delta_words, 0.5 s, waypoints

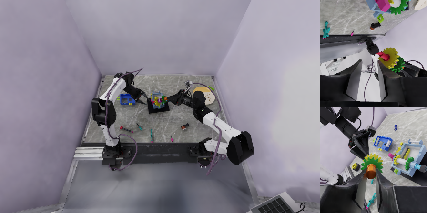R 72 666 486, -81 7 59, 49 63 60, 18. L -84 731 497, 66 74 -10, 58 -43 69, 33. Camera 937, 1 85 53, 100 -2 0

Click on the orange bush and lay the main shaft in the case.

R left 3 down 30 away 28 tipnear 31 ccw 1 close 18 L right 1 down 5 away 6 tipaway 23 cw 15 tipleft 7 open 1
